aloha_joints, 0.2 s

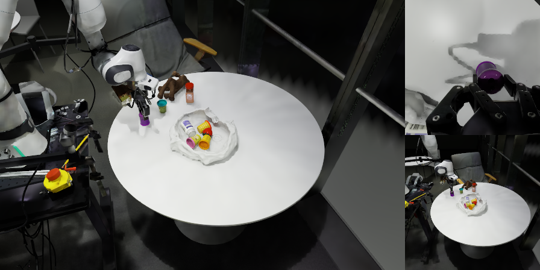R joints 26 35 -2 -135 3 171 5, 435 198 57, -1 1 -100, -29 96 1, 46. Camera 452 -835 901, 18 69 -70, 97 -26 0
[0.452, 0.616, -0.026, -2.360, 0.052, 2.981, 0.085, 0.56]

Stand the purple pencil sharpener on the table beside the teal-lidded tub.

[0.472, 0.652, -0.045, -2.294, 0.053, 2.963, 0.107, 0.08]
